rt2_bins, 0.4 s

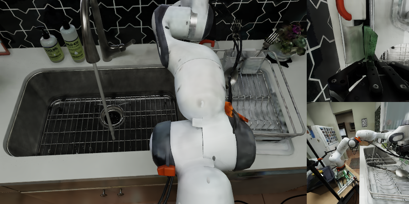R 521 -647 329, 14 -18 -97, -60 77 -23, 5. Camera 164 -28 1009, 34 -40 -85, -76 -66 0

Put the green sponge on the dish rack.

0 128 129 137 127 127 128 254
